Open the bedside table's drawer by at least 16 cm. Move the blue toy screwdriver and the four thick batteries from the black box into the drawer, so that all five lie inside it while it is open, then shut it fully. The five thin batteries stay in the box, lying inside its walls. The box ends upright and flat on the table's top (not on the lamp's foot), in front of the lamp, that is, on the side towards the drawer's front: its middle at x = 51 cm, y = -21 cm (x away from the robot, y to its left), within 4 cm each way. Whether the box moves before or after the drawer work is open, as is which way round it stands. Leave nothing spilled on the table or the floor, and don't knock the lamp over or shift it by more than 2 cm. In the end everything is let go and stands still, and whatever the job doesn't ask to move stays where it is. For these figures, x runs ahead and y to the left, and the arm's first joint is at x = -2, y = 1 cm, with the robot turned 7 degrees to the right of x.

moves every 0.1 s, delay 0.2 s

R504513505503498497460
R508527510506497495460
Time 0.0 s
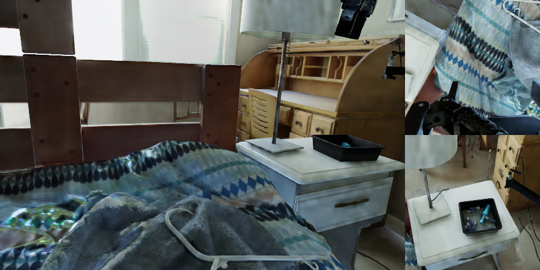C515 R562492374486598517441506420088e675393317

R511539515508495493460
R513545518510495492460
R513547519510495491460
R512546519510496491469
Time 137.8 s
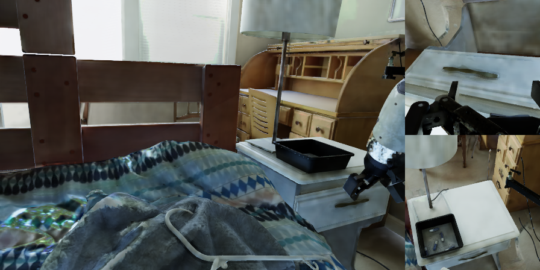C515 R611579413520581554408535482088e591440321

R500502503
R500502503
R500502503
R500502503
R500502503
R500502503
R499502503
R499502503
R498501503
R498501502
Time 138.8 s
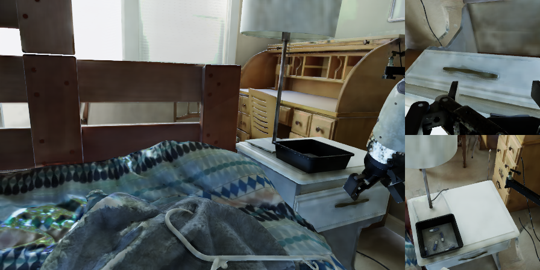C515 R612579414520581555408535482088e591440321

hold
hold
hold
hold
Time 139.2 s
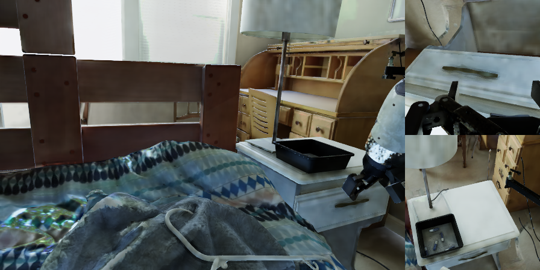C515 R611580414520581555408535482088e591441321

hold
hold
hold
hold
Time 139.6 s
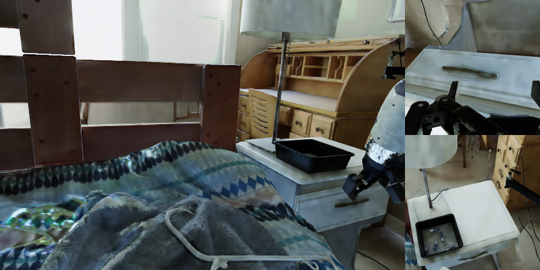C515 R611580414520581555408535482088e591441321

hold
hold
hold
hold
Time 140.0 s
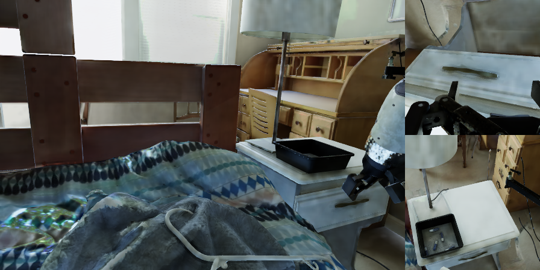C515 R611580414520581555408535482088e591441321

hold
hold
hold
hold
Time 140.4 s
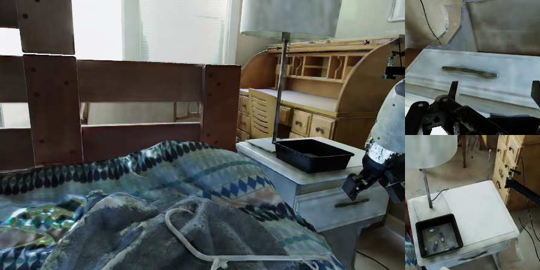C515 R611580414520581555408535482088e591441321

done
